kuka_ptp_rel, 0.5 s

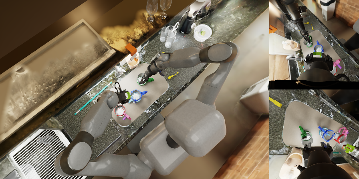R joints 85 53 -143 114 -45 26 8, 430 -166 130, 18 38 -90, -45 85 27, 56. L joints -80 -64 113 -116 -69 7 31, 377 -5 205, 4 -49 -87, -89 37 -25, 48. Camera 132 133 1272, 23 -18 -96, -62 -79 0

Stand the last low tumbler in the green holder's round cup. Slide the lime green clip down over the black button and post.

R: PTP_REL {A1 -0.40, A2 -1.29, A3 -1.09, A4 -2.69, A5 1.12, A6 2.40, A7 9.74}
R: GRIP(56.0)
L: GRIP(3.5)
